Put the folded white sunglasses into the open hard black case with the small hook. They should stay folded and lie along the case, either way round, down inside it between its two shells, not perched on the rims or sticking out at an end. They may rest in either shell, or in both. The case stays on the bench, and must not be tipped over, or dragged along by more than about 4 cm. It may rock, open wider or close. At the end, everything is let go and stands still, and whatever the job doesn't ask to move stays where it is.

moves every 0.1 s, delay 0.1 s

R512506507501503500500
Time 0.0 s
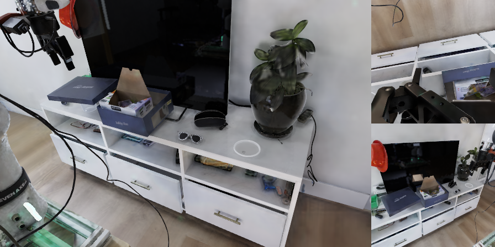C532 R398565444506599509423499564087e355485325

R524512514501506500500
R535518520502508500500
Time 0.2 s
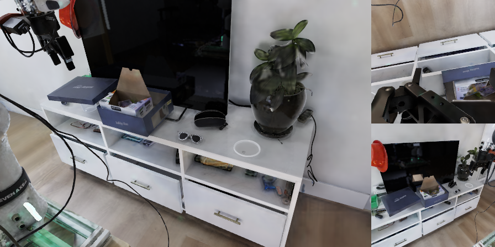C532 R399565445506599509424499565087e355485326

R533517517501508500500
R536518518500508500493
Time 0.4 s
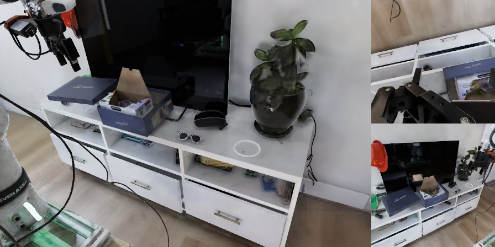C532 R403568448506599510426497567087e356483330

R538517521500509500493
R543516524501510499494
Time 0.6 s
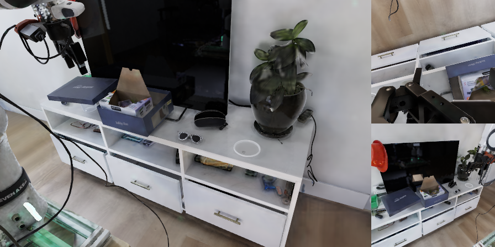C532 R407571450506599511429497570083e357480334

R536512521500508499500
R537512522500508499491
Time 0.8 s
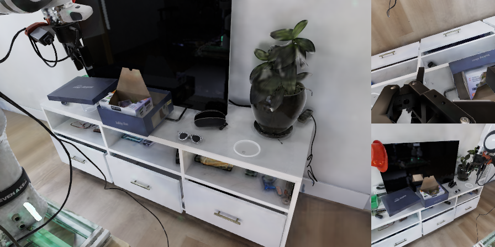C532 R412574452506599511432496573080e359478339

R539513524501509500491
R543515526501510500492
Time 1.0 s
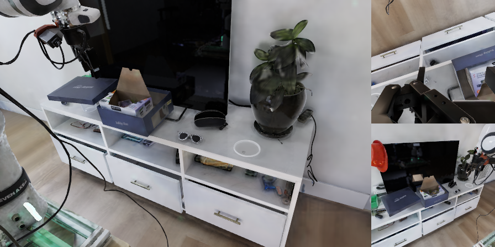C532 R416576455506599512434495575075e361476344

R537512521500508500500
R538514522500508499490
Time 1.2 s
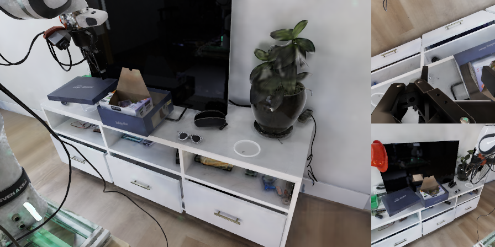C532 R421578458507599512438494578071e364475349

R540514524501508499490
R543516526501509499490
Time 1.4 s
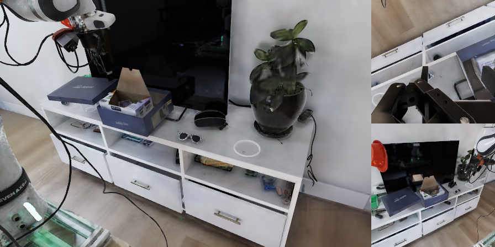C532 R426581460507599513441494580067e367474354

R536513521500508499500
R538515522500508500491
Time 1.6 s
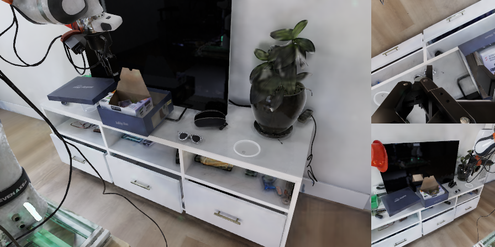C532 R431583463507599513444493583061e370473359

R540515524501509500491
R544517527501510499492
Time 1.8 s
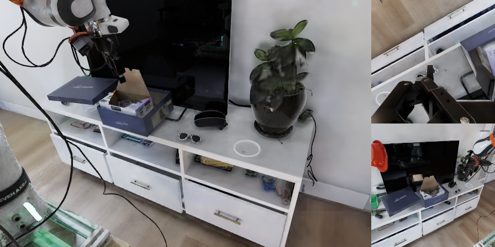C532 R435585466508599513447493585056e374473363

R538514522501508499500
R538515523501508499490
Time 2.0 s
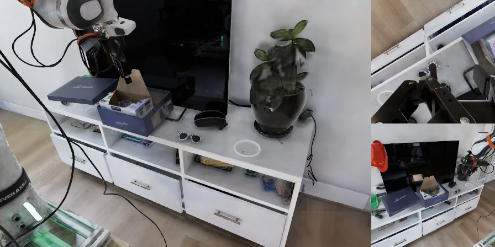C532 R440588469508599514451492587052e378473368

R540516524501508500490
R544517526501509500490
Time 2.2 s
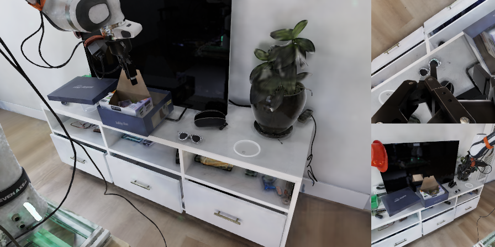C532 R445590471508599514454491588048e382473372

R538514522501508499500
R539516523501508499491
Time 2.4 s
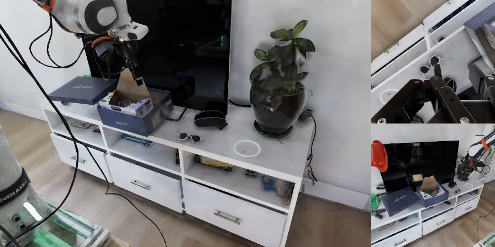C532 R450592474509599515458490590042e386474376

R540517524501509499491
R543518526501510499493
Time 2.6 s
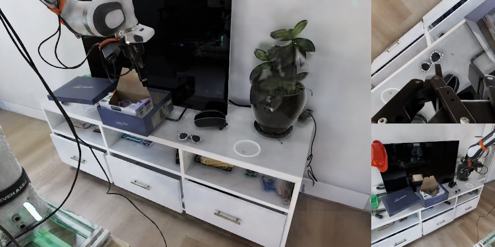C532 R454595477509598515461490592036e390476380

R537514522501508500500
R539515523501508500490
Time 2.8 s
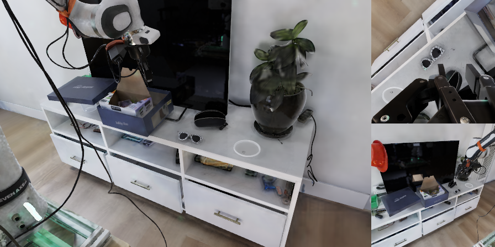C532 R459597480510598515465489593033e394477384

R541516524501508499490
R545518526502509499492
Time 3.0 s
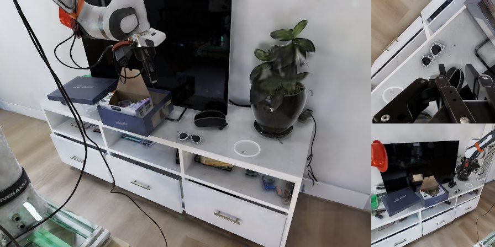C532 R464600482510598515469488594027e397479387

R537515522501507499500
R539517522501508499491
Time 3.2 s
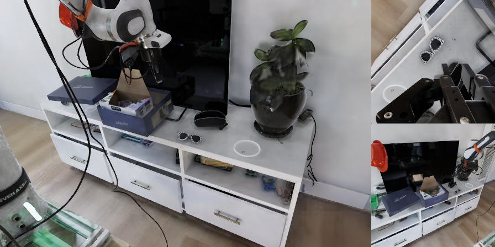C532 R469602485510598516473488595022e401482391

R541518524501509499491
R544519526502510499491
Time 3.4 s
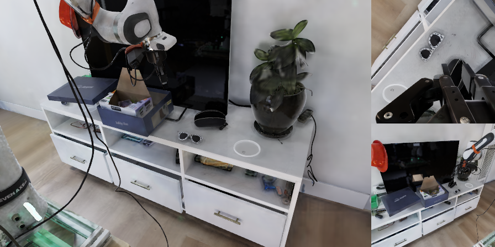C532 R473604488511598516476487596019e405484394

R537516522501507499500
R538518523501507499490
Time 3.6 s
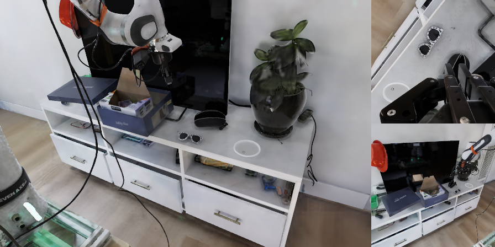C532 R478607490511598516481486597013e408487397

R539519524501508499490
R543521526502510499492
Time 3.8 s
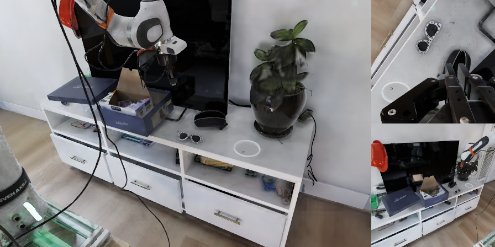C532 R482610493512598517484486598007e411490400

R536518521501508499500
R536521522501508499500
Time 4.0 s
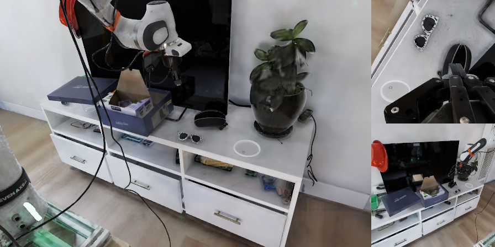C532 R488612496513598517488485598003e414494403

R537523523501508499500
R540526525501509499490
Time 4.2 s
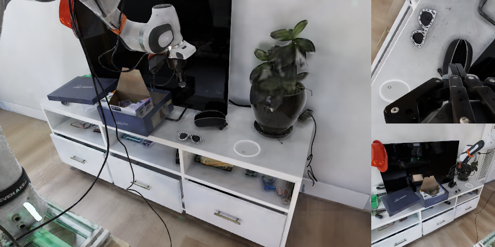C532 R492615498513598517492484598004e417498406

R533522521501508500496
R532525521501508500497
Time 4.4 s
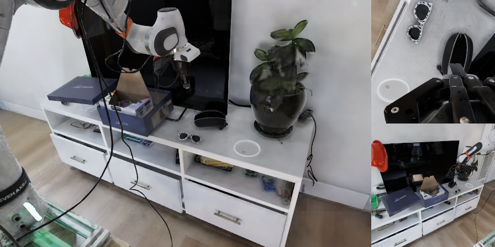C532 R497619501514597518495483598002e420502408

R532528521501509500500
R533530522501509500500
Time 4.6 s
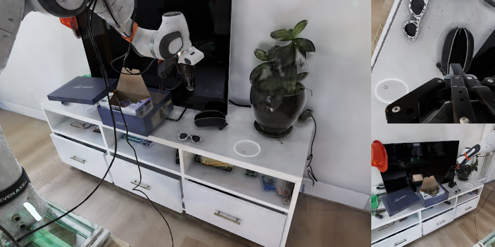C532 R501623503515597518499482598000e422507411

R528526519501508500500
R525524518500505501500
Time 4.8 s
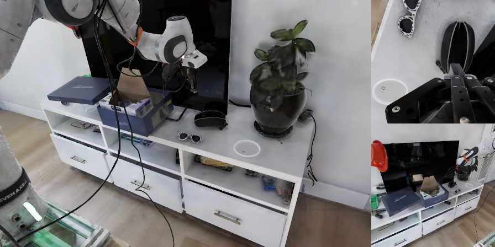C532 R505627505516597518503481598000e425512413

R521521516500503501500
R519518515
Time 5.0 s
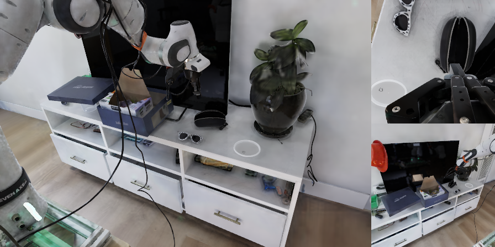C532 R508631507516597518504481598000e427517415

R517515513
R515513511
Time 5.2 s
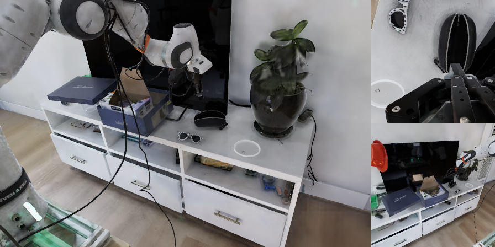C532 R510633509517597518505481598000e428521416

R513510509
R511509507
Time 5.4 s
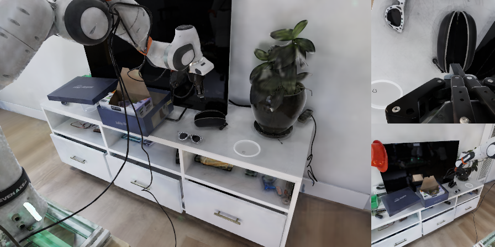C532 R512635510517597518505481598000e429524417

R510508506
R509507505
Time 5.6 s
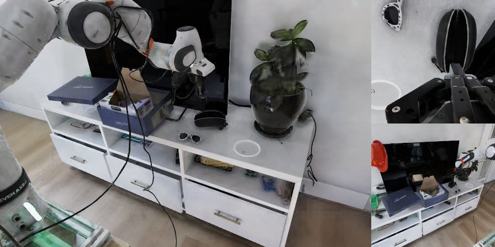C532 R513637511517597518505481598000e430526418

R509507505
R508506504
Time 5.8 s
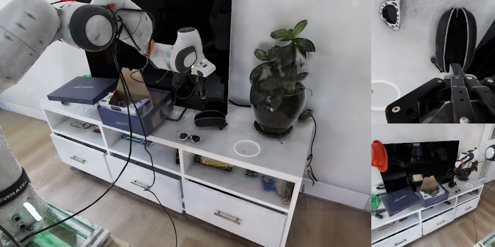C532 R514638511517597518505481598000e430528419

R507504503
R505502502
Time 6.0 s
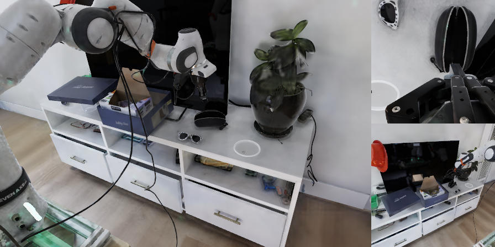C532 R515638512517597518505481598000e430529419

R504501501
R503500500
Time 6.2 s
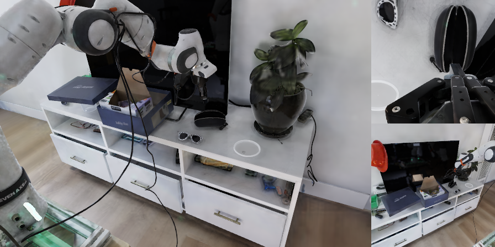C532 R515639512517597518505481598000e431530419

R503500500
R502500500
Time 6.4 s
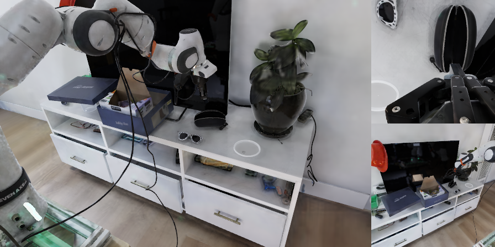C532 R515639512517597518506481598000e431530419

hold
hold
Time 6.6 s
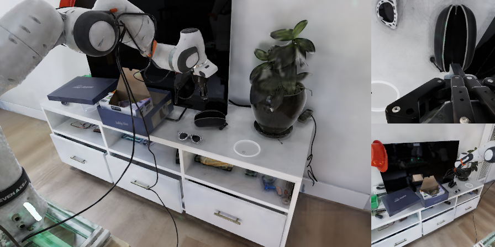C532 R516639512516597518507481598000e431531419

hold
hold
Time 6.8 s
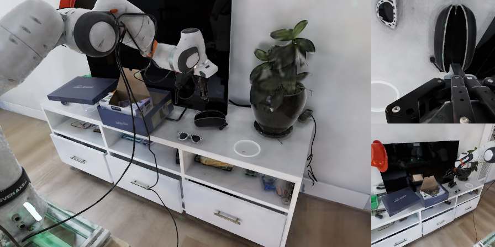C532 R516639512516597518506481598000e431531419

hold
hold
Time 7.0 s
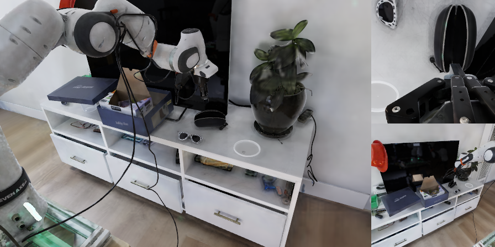C532 R516639512516597518506481598000e431531419

hold
R501514504503500497500
R502528509507501495500
R503536512509501493500
